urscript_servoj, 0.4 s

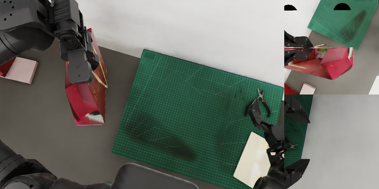R joints 21 -10 -27 -128 -13 31 34, 476 -341 127, 92 27 -30, 27 -96 -3, 108. L joints 87 109 105 -117 11 -16 -102, 356 260 278, 2 -6 -100, -44 90 -6, 2. Camera 154 35 1016, 21 7 -98, 30 -95 0
servoj([0.3713, -0.1668, -0.4688, -2.2281, -0.2326, 0.5465, 0.5897]) # right
rq_move(0) # right
servoj([1.5141, 1.9002, 1.8256, -2.0428, 0.1851, -0.2723, -1.7763]) # left
rq_move(249) # left

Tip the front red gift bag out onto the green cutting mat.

servoj([1.3979, 1.9955, 1.7006, -2.0233, 0.2774, -0.0627, -1.7356]) # left
rq_move(255) # left
